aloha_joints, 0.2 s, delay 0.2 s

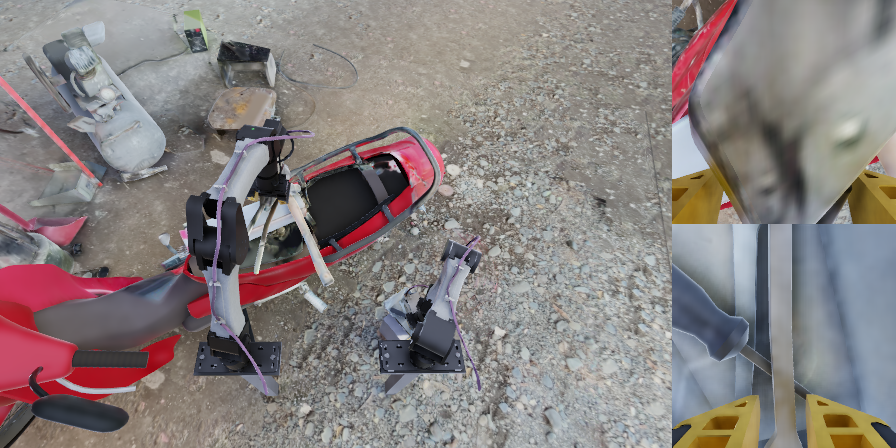R joints -28 191 72 34 -4 -47, 209 -324 190, 11 3 -99, 33 -94 1, 19. L joints -12 116 107 -78 -7 -7, 393 167 746, 8 11 -99, -7 -99 -11, 59. Camera -190 -12 1544, 53 -1 -85, -1 -100 0
[-0.201, 2.018, 1.871, -1.368, -0.116, -0.126, 0.63, -0.481, 3.341, 1.254, 0.596, -0.078, -0.820, 0.21]

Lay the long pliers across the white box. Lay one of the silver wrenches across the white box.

[-0.032, 1.978, 1.856, -1.450, -0.040, -0.672, 0.19, -0.481, 3.341, 1.253, 0.594, -0.078, -0.820, 0.20]
